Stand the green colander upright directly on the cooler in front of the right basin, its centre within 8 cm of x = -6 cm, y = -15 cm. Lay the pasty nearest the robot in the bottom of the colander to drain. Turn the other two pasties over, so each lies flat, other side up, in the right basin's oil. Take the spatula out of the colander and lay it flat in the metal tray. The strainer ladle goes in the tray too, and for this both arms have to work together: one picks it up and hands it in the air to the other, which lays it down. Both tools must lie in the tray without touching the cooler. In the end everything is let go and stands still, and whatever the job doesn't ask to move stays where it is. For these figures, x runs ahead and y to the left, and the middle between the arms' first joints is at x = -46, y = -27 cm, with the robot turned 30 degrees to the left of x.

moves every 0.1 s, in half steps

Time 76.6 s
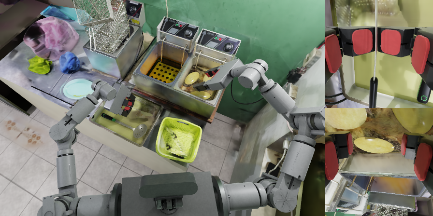C562 R555738422466583544436514425106e632669322 L435793406519596523456529415001e382690321

R493494447502468502500 L500556500
R496496462502476502500 L500546500
R499498482500488502500 L500536500
R500498496 L498530500
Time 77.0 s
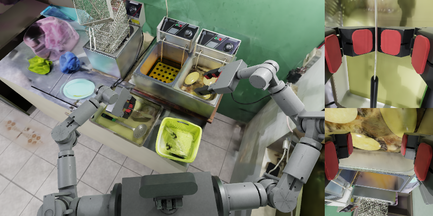C562 R554736416458582540447514417106e638670319 L435801407519595523456529415000e381694321

L498512500500500502514
L500494500500500502514
L502488498500500500528
L500484500500500498511
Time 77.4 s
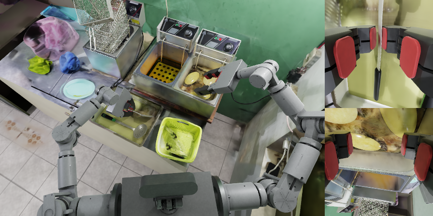C562 R554736416458582540447514417106e638670320 L435802407519596523456529415025e381695321

L500480500500500500519
L500478500500500500525
L502468500
L500458500500500500511
